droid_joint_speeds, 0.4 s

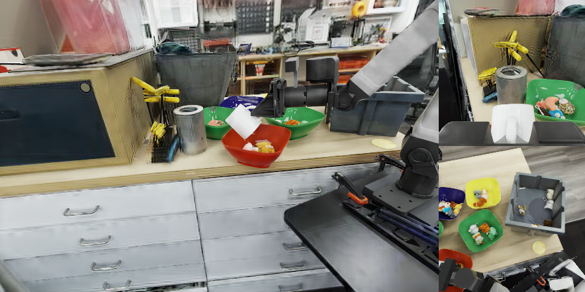R joints 27 82 28 48 -17 -1, 342 227 159, 72 69 -10, 69 -72 -2, 10. Camera -182 564 386, 82 -33 -48, -41 -91 -6

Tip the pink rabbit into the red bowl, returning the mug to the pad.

[0.00, 0.01, 0.00, 0.02, 0.00, 0.01, 1.00]
